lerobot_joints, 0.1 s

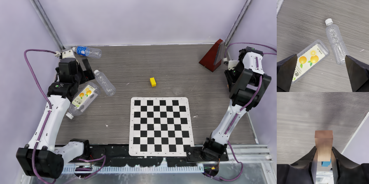R joints -26 125 104 -70 1 -35, 341 -497 62, 0 0 -100, 16 -99 0, 24. L joints -6 63 61 -32 -16 -17, 330 306 242, 82 18 -54, 28 -95 11, 89. Camera -178 5 949, 50 3 -87, 0 -100 -3
{"right_j1.pos": -26.5, "right_j2.pos": 124.6, "right_j3.pos": 104.1, "right_j4.pos": -69.7, "right_j5.pos": 0.6, "right_j6.pos": -35.4, "right_grip.pos": 26, "left_j1.pos": -6.1, "left_j2.pos": 63.0, "left_j3.pos": 61.0, "left_j4.pos": -31.6, "left_j5.pos": -15.5, "left_j6.pos": -16.9, "left_grip.pos": 100}

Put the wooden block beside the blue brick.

{"right_j1.pos": -30.9, "right_j2.pos": 128.4, "right_j3.pos": 105.8, "right_j4.pos": -65.8, "right_j5.pos": 0.6, "right_j6.pos": -31.1, "right_grip.pos": 0, "left_j1.pos": -6.1, "left_j2.pos": 63.0, "left_j3.pos": 61.0, "left_j4.pos": -31.6, "left_j5.pos": -15.5, "left_j6.pos": -16.9, "left_grip.pos": 100}
